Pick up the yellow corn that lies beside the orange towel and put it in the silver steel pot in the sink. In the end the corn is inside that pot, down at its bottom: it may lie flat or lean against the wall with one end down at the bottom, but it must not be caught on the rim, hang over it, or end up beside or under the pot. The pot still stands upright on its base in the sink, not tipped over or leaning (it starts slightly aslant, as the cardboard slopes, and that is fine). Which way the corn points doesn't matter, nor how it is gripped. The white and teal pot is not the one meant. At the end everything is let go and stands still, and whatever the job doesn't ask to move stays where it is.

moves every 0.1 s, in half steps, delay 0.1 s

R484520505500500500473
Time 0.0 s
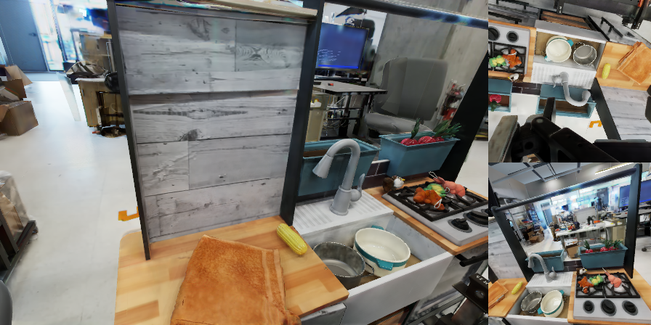C526 R625453316478596516417490444089e652395186

R466540508502502501473
R448560515503502499475
R433572518504504500486
R428574517504504500500
R428574519503506502500
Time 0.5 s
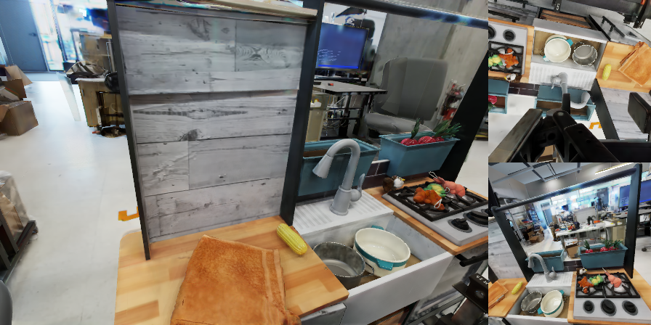C526 R619461317479596516418492444061e651394188

R429574520503506502500
R432572519503506502500
R431574521503506502500
R429574520503506502500
R429574520503506502500
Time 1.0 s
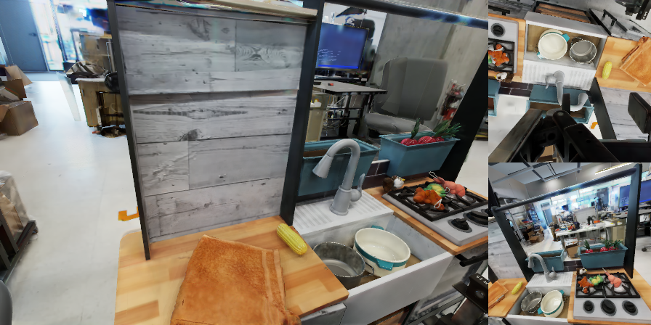C526 R608475320480596519417493445061e649391194

R431574521503508502500
R431576521503508502500
R431574521503506502500
R431576521503506502500
R430578523503506502500
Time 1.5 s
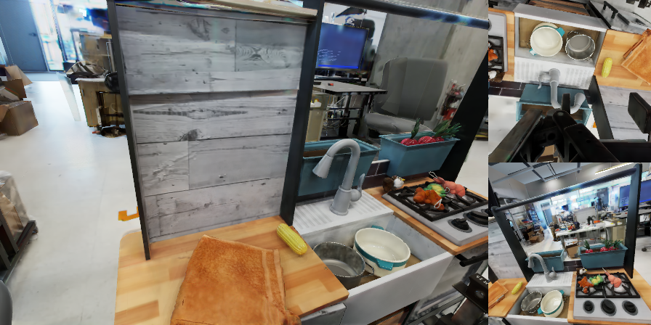C526 R596489323480596521416495447061e645387204

R433578522503506504500
R433580522501506503500
R432580524502506501500
R434578525502508501500
R431580526503508502500
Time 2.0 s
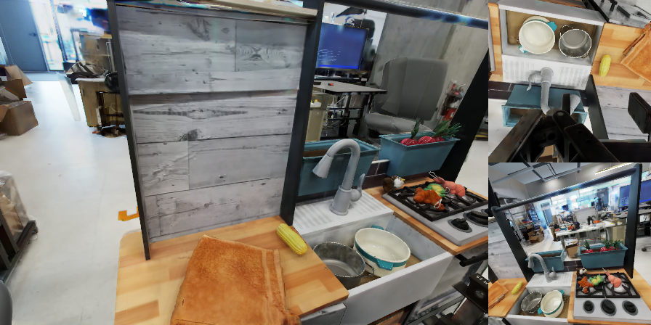C526 R585503325481595523415495448061e638384218

R432580528503506502500
R431578530503506502500
R431580533502506501500
R428580535502506501500
R429580536502506501500
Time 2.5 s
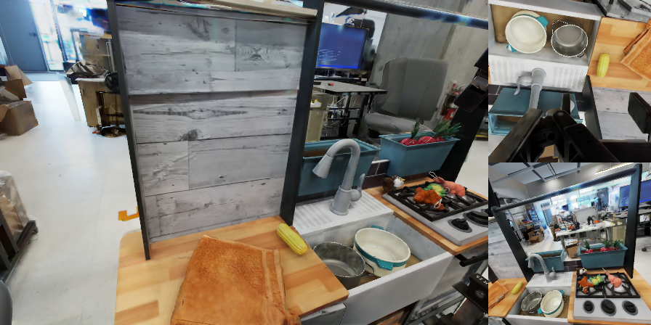C526 R574518328481595526414497449061e626384235

R429582536503508502500
R429584536503508502500
R429584536503508502500
R429586536503506502500
R428586538503506502500
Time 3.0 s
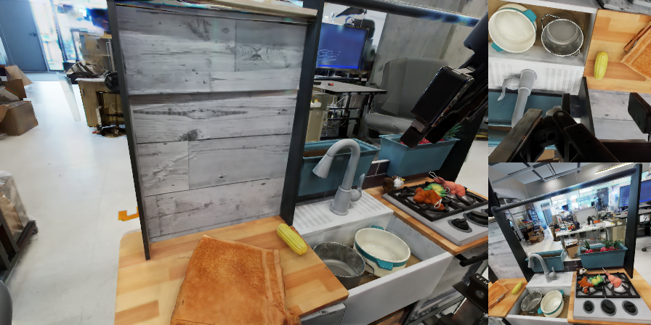C526 R564532331482595527413498451061e613390250

R431586537503506502500
R433588538504508500500
R433588538506508501500
R435588539506508501500
R438588541506508501500
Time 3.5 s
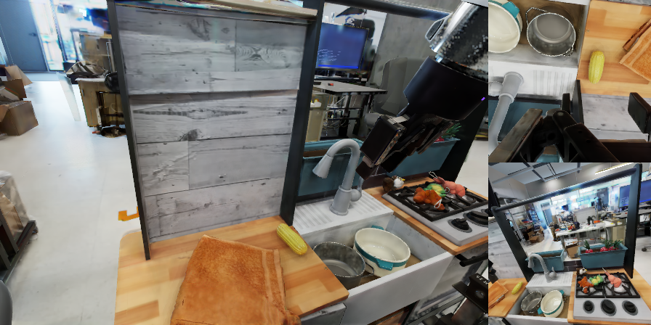C526 R555546334483594528412498452061e601399261

R443590544506508501500
R445588545506506501500
R447590546506506501500
R447592546506506501500
R447590546506508501500
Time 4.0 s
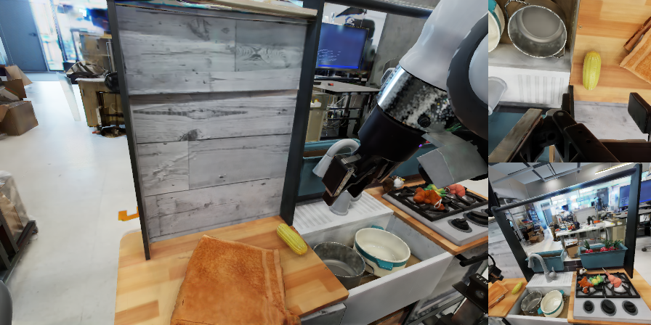C526 R546561338484594530411499454061e589412269

R451584543506506501500
R458574543506506501500
R464562540506504501500
R473548536505504503500
R478538531505504503500
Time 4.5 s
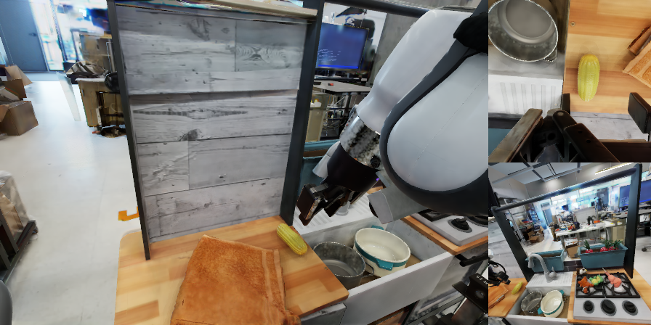C526 R540576343484594531411500455061e581426275

R482530529505504503500
R484524525505504503500
R485522523503504502500
R486520522503504502500
R486518522503504502500
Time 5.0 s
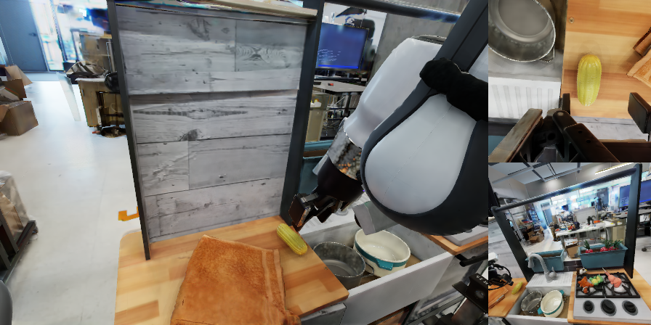C526 R538581344484594531411500454061e579431276

R488518521503504502500
R489514519503504502500
R493510517503504502500
R494506515503506502500
R494502515503506504500
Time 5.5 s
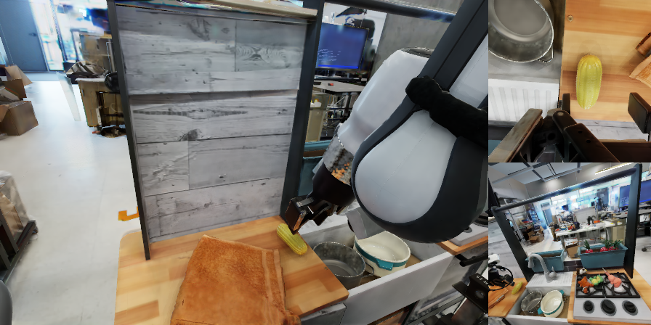C526 R537583345484594532411501454061e578434277

R494500515503504502500
R495498513
R496500511
R496500507
R498502503
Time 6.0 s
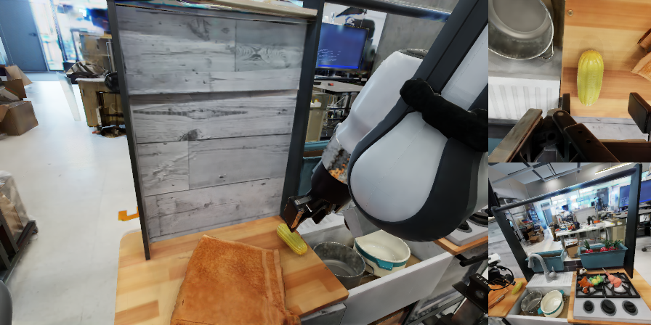C526 R537583347484593533410500456061e578435277

hold
hold
hold
hold
hold
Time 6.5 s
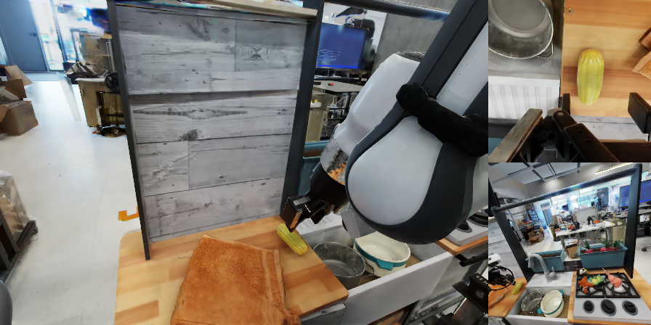C526 R536584347484593533410500456061e577436277

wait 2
R502512501
R501524503
R500538509
R497550514499498502500
R494554519
R493554521
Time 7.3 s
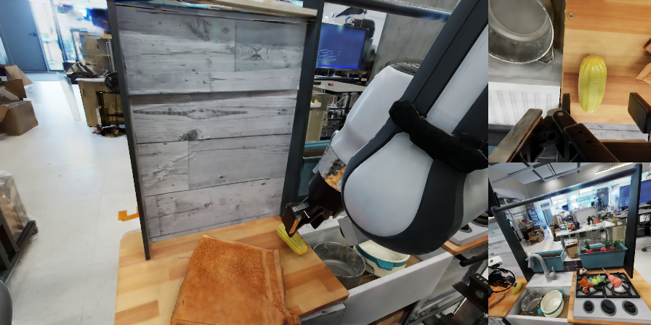C526 R537588348485593533410501456061e576439278

R491544520
R489536517
R487530516
R488526514
R491520511
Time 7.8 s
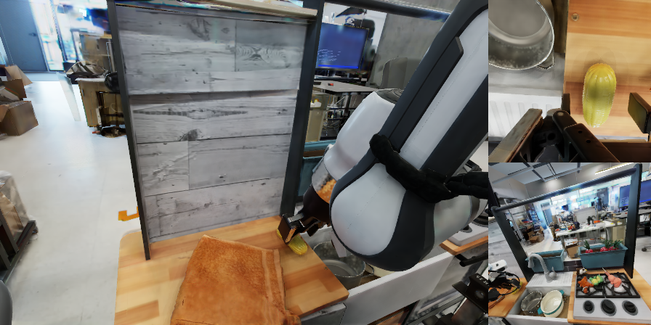C526 R536595350485593534410501456061e575446280

R492520510
R492520510
R493516508
R494514506
R494512506
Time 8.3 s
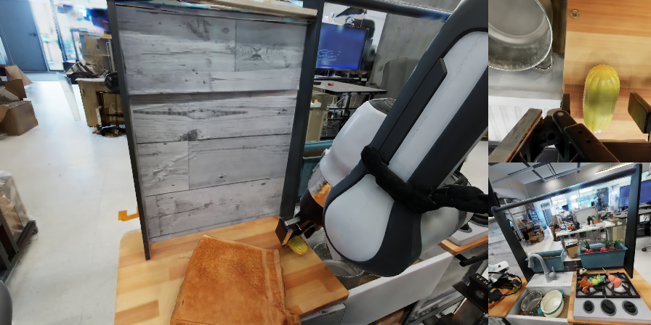C526 R535598352485593534410501456061e575450281

R495510504
R496508503
R496506503
R497504501
R497504501
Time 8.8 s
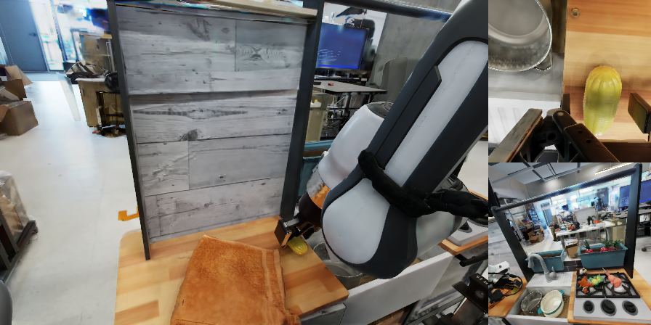C526 R535599352485593534410501456061e575451281

R497502501
hold
hold
hold
R497502496499498497460
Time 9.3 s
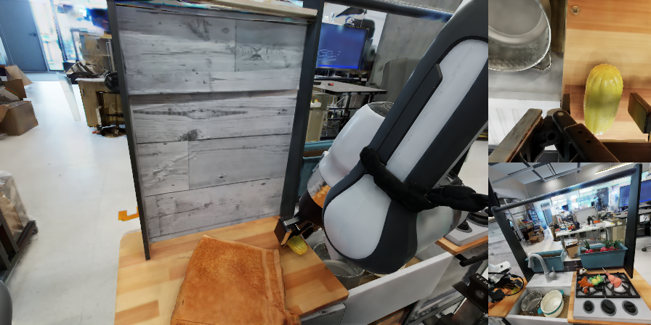C526 R535599353483593533410499456061e577451283

R497502496499498497460
R499502497499498497460
R499500497501498498460
R501500498501498498461
R501500498501498498471
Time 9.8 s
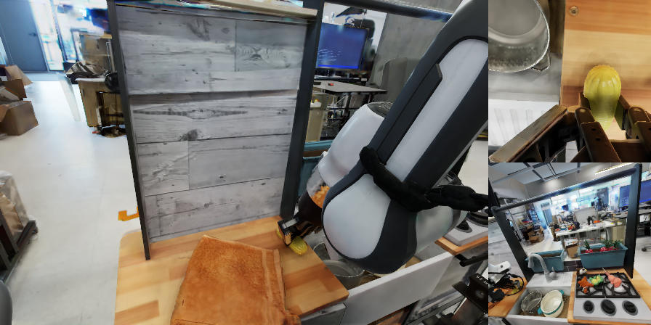C526 R535599352483593533410499455028e577451283

R501500498501500498474
R501500498501500498473
R501500498501500498473
hold
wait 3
R506482497
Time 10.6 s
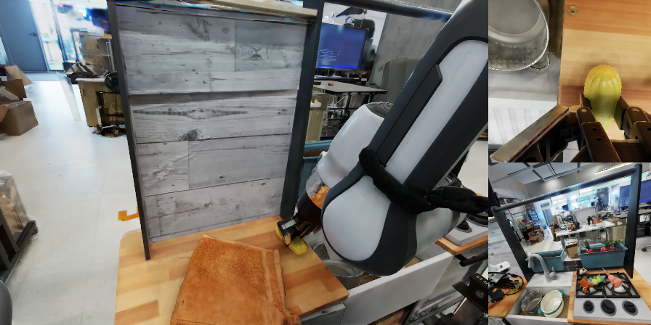C526 R534599352483593533411500454027e576451282

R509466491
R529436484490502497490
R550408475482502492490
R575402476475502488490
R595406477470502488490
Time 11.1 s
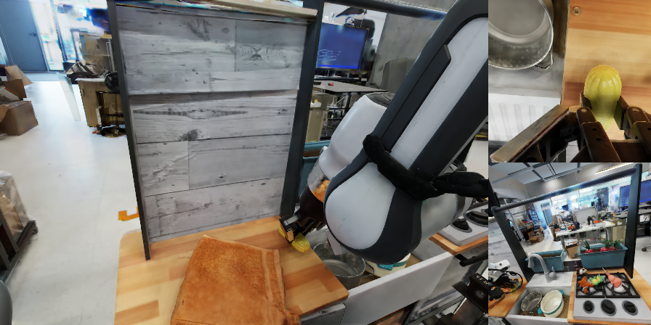C526 R536595351486594530411501455025e577446282

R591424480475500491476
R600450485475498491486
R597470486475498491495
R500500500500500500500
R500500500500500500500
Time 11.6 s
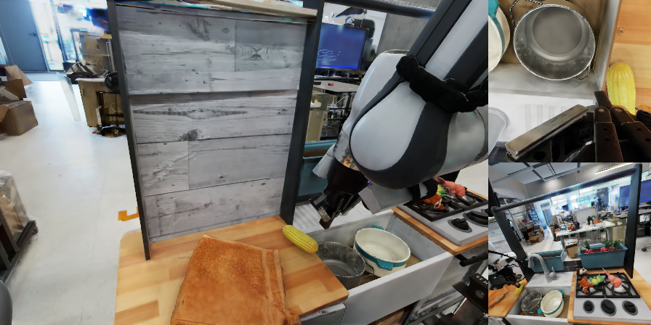C526 R552587352494598517410502457000e585434283

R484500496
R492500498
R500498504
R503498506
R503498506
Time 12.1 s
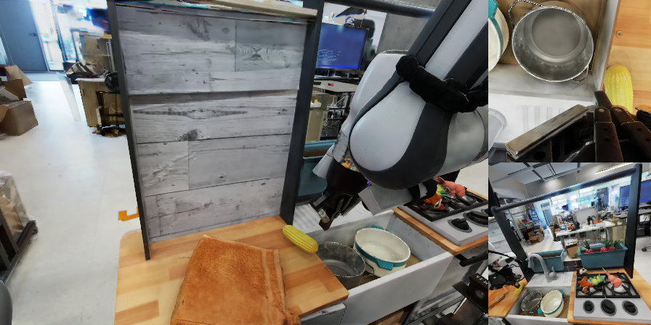C526 R550587351494598516411502455000e585434283

R501488503503500502540
R500480500506498506540
R482474492511488509540
R468472480516482513540
R463490477518474517540
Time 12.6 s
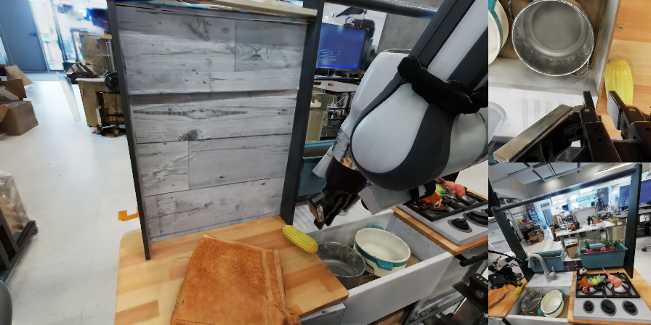C526 R548586352491597521412502453031e585435284

R462508481520470518531
R473528494518472517521
R483542506517476514512
R490536510512482511500
R487534516510488508500
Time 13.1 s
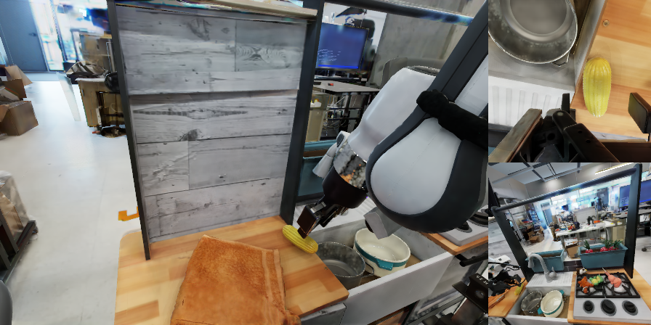C526 R543590350481594527419501441062e587438287

R482528520506492506500
R478522520504494505500
R479520518504496505500
R482518515504496505500
R485518515503496504500
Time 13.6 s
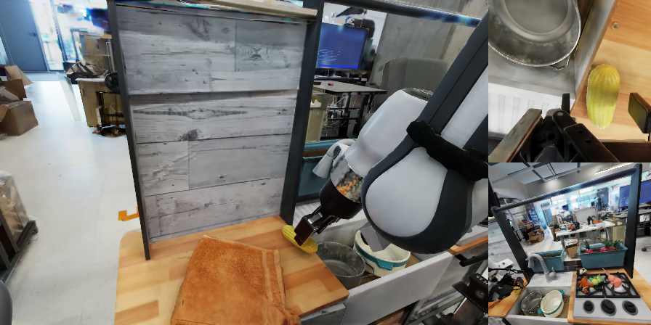C526 R542595351479593529420501440062e587445289

R486512513503496504500
R486512513503496504500
R487512511503496504500
R488510509503496504500
R488508509503496504500
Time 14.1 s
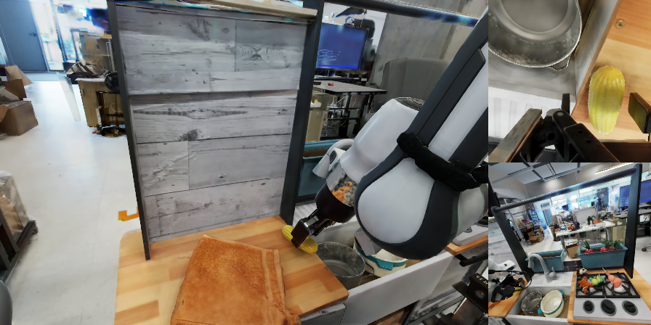C526 R541598353479593529420500440062e587448290

R489504508503496504500
R490502506503496504500
R490498506503496504500
R491498504503496504500
R491496504
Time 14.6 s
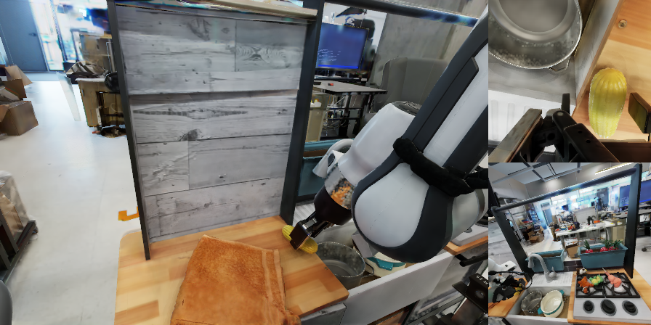C526 R541599353479593529420500440062e587449290

R493496505
R493496505
R497498505
hold
hold
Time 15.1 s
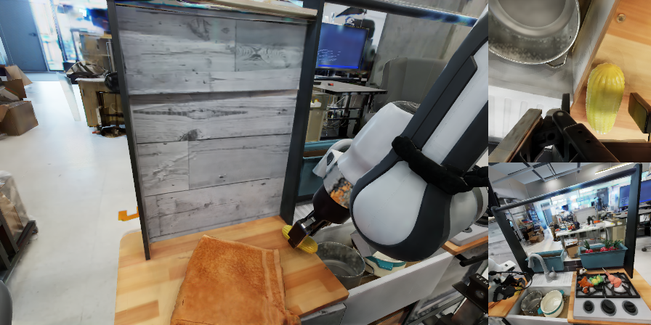C526 R540599353477593530421500439062e587450291

hold
hold
hold
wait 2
R500500500500500500460
R500500500500500500460
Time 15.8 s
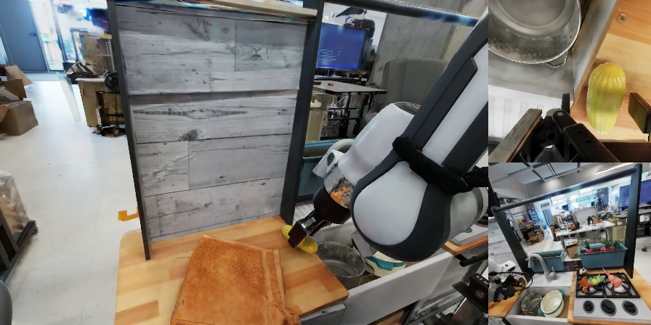C526 R540599354476592530421500438059e588450291

R500500500500500500460
R500500500500500500460
R500500500500500500461
R502500501500500500471
R502500501500500500471
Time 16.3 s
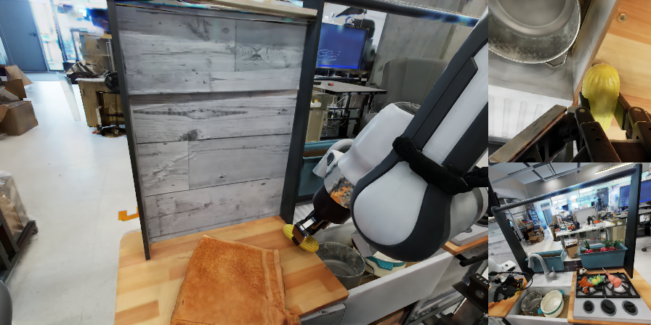C526 R540599354476592530421500438029e588450291

R502500501500500500471
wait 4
R502484497
R504468493
R518440485492500493490
R533414477483500486490
R561408472475500479490
R587406471470500476490
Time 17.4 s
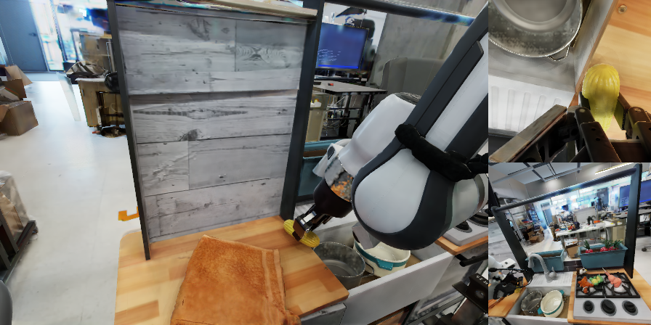C526 R540595354478593528421500438029e589446291

R581426470477500480490
R591452473477500480490
R592476475477500480490
R582488477476500482490
R572498483479500484490
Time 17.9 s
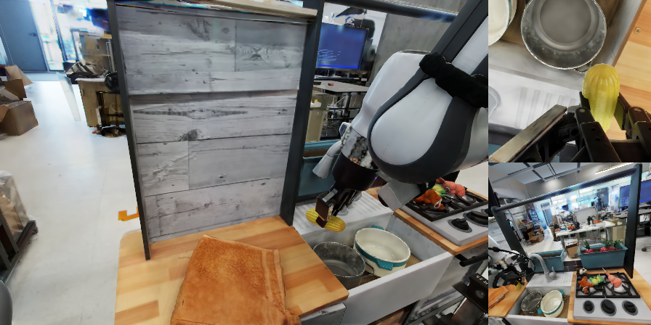C526 R553586354488598516421500439029e594434289

R557502488483498486490
R545504493484498487490
R532502495485500489490
R522506498489500491490
R514510499492500493490
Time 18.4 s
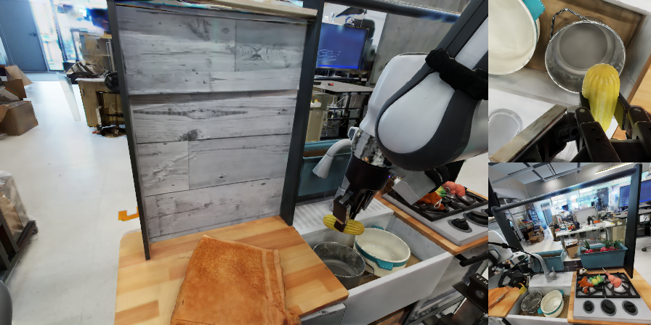C526 R562588354494600507421500438029e597433290

R513516498494500494490
R511518497495500497490
R511514497495498497490
R508514498
R505512498
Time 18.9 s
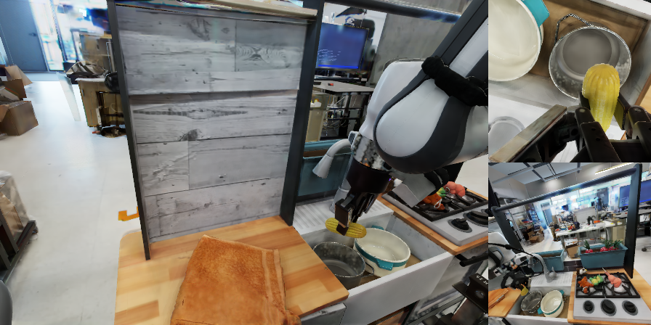C526 R564591354496600506421500438029e597435291

R501508498
R499504497
hold
hold
hold
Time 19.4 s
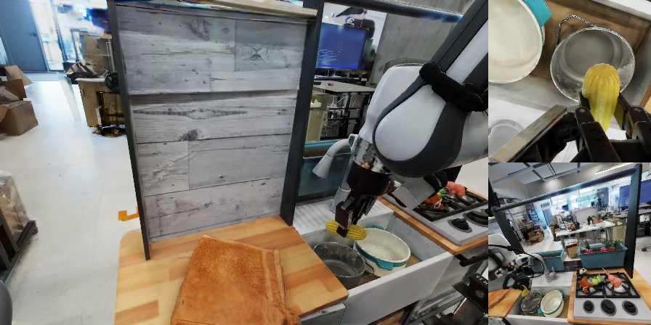C526 R565592354496600506422500438029e597436292

hold
R500500496
hold
hold
hold
hold
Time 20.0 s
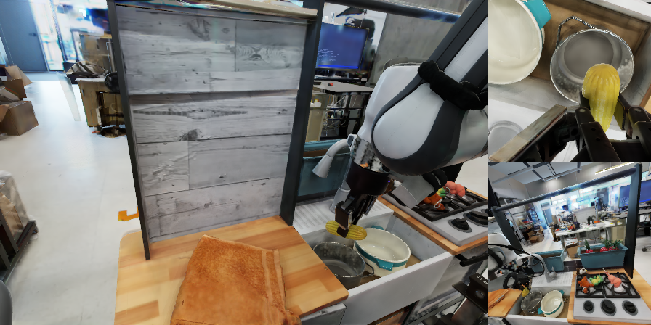C526 R565592354496600504422500438029e597437292

R498516499
R498534499
R497554501
R496570503
R497578505
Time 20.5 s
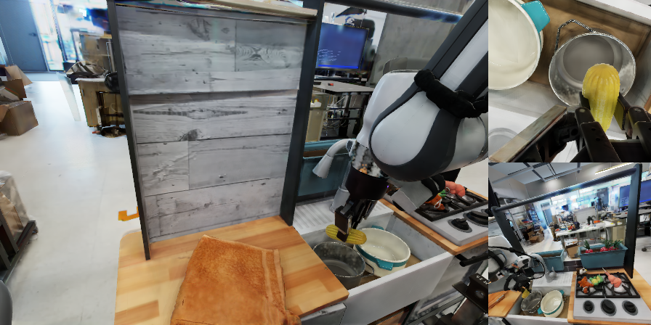C526 R565596353497600503422500438029e596439293

R496582507
R495580509
R494572510505502503490
R493558512505502503490
R493548512507502504490
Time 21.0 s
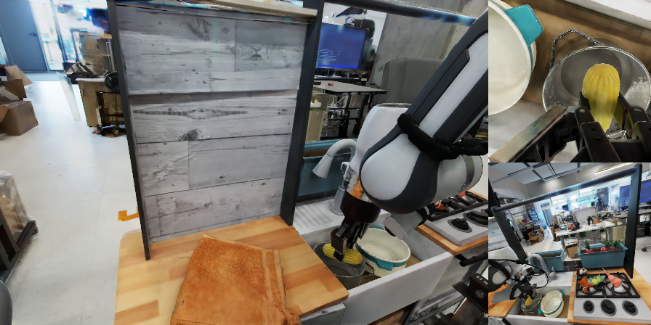C526 R566609352498600501422499438029e595450295

R493540512507502504490
R494534510507502504490
R494528510505502503490
R494524510505502503490
R494522510505502503490
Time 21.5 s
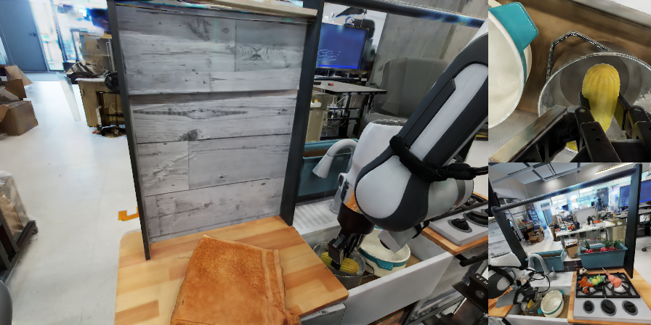C526 R566616352498600502422499438029e595457296

R493522508505502503490
R494520506505502503490
R494518506505502503490
R496514507505502503490
R495508509505502503490
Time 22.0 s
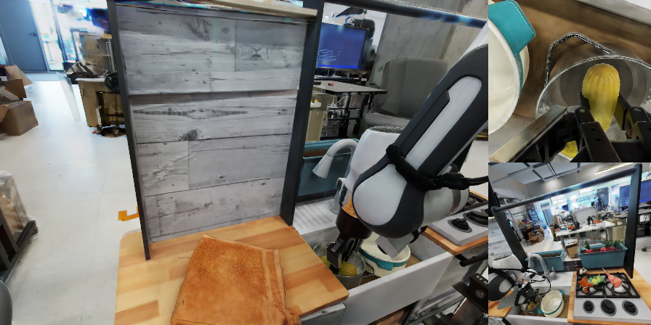C526 R566619352498600502422499438029e595460296

R495506509505502503490
R495504509505502503490
R496502507505502503490
R497502505505502503490
R496502503
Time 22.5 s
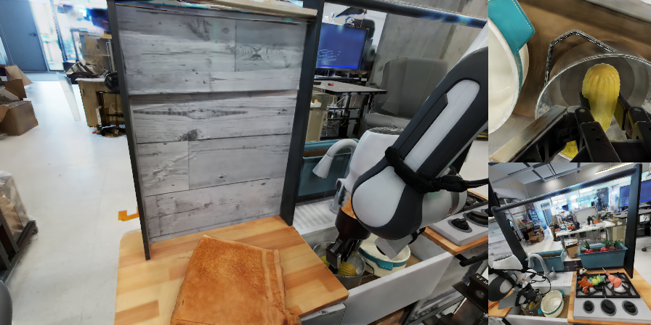C526 R565619352497600502422499438029e595460296

R497502501
hold
hold
R500498500500502500526
R501498498500502500526
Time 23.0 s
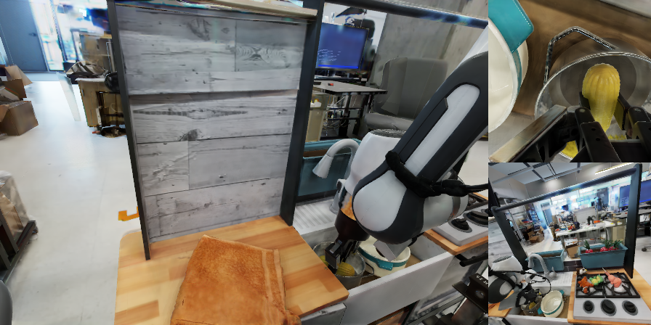C526 R565620353497600504422500438029e595461296

R501498498500502500526
R501498498500502500519
R501498498500500500509
hold
hold
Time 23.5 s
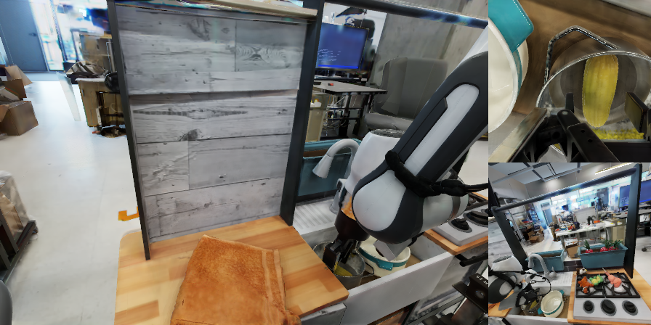C526 R565620353496600504421500438055e595460296

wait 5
R499486497
R499474497
R501452498
R502430497
R503396495
R505372491
R507354483
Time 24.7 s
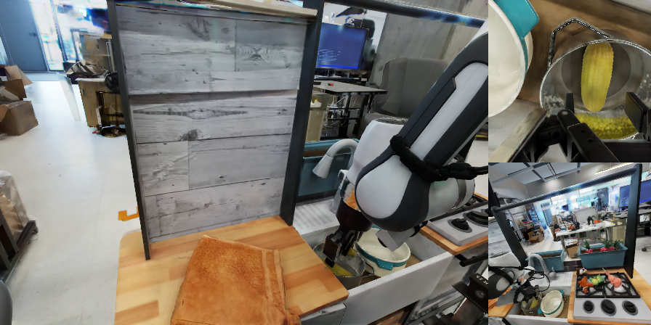C526 R564610355495600506421500438055e595452295

R511346476
R516346463493500496500
R518348455493500496500
R520364447493500496500
R522378444493500496500
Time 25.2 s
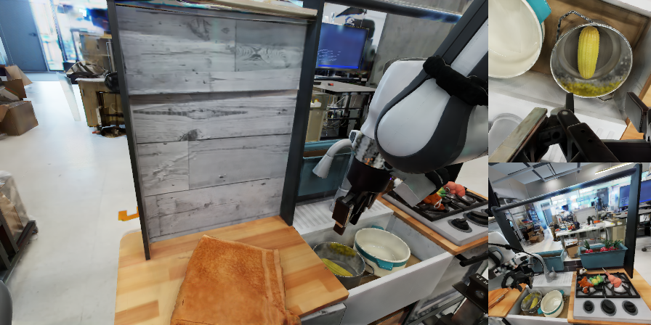C526 R564588354495600507421500438055e597433290

R522404448493500496500
R519426453493500496500
R515452465494500494500
R512472475496500495500
R509484484496502495500
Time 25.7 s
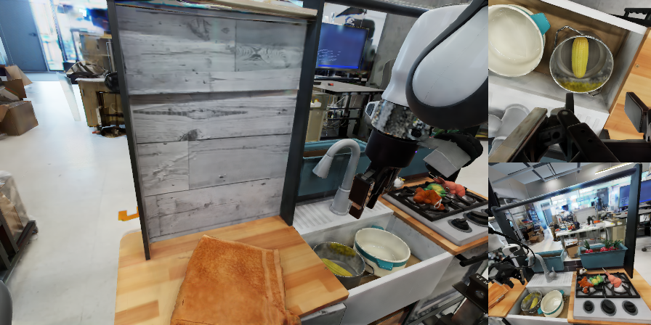C526 R566574348495600506422500438055e600419284

R508490490
R507490495
R506488497
R505488498
R503490499
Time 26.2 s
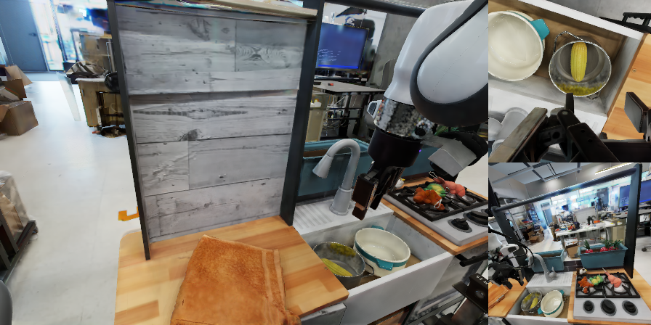C526 R567573347497600505422500438055e600418283

R501494498
hold
hold
hold
hold
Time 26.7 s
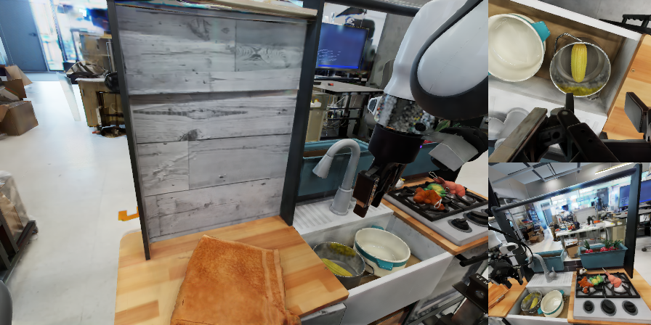C526 R567572346497600504421500439055e600417282

hold
hold
hold
hold
hold
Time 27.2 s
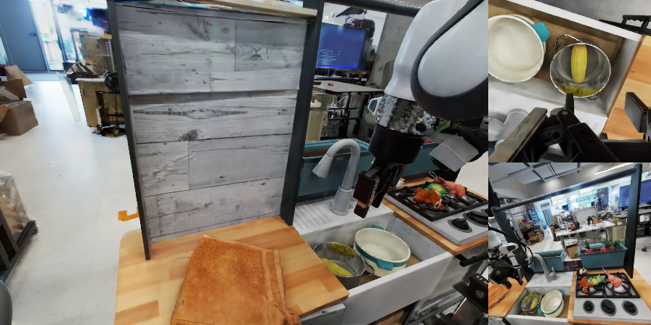C526 R567572346497600504421500439055e600417282

hold
hold
hold
hold
hold
